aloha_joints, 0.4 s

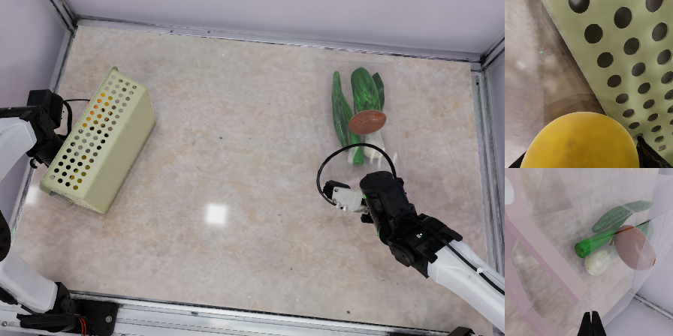R joints 39 84 52 -20 27 -62, 337 -227 118, 70 -1 -71, 71 2 70, 1. L joints 10 109 73 -57 -2 52, 316 460 23, -8 1 -100, -67 -74 5, 75. Camera 71 20 920, 32 2 -95, 10 -100 1
[0.172, 1.909, 1.270, -1.003, -0.026, 0.914, 0.79, 0.676, 1.471, 0.907, -0.346, 0.471, -1.078, 0.01]

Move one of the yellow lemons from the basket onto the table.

[0.167, 1.854, 1.312, -1.028, -0.006, 0.919, 0.80, 0.676, 1.471, 0.907, -0.347, 0.471, -1.076, 0.00]
